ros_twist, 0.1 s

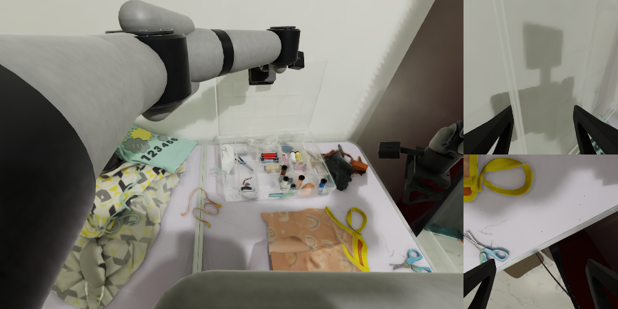R 409 -388 140, 0 1 -100, 87 -49 0, 83. L 708 -10 289, 70 7 -71, -71 -8 -70, 54. Base. Camera 65 61 607, 70 0 -72, 1 -100 1

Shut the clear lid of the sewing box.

right_twist: {linear: {x: 0.000, y: 0.000, z: 0.000}, angular: {x: 0.00, y: 0.00, z: 0.00}}
right_gripper: {position: 0.084}
left_twist: {linear: {x: -0.080, y: -0.024, z: -0.008}, angular: {x: -0.01, y: -0.07, z: 0.00}}
left_gripper: {position: 0.055}
cmd_vel: {linear: {x: 0.000, y: 0.000}, angular: {z: 0.00}}
